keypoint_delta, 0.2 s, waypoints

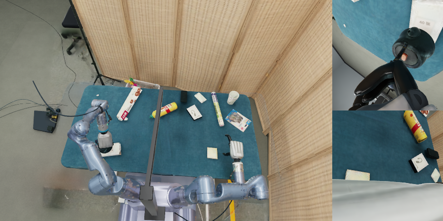R 397 1203 460, -59 65 48, 9 -54 84, 104, tips -30 70 130, -37 163 128, -35 80 77, -48 80 63, -63 76 56. L -391 1214 499, -56 69 45, 3 56 -83, 0, tips 7 103 90, 32 113 127, 34 76 83, 44 79 65, 61 78 58. Camera 1398, 1 86 51, 100 -2 0

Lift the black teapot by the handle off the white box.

R498499503503479532495522465t502513494i498487503 L502498500501499500501500501i500499500
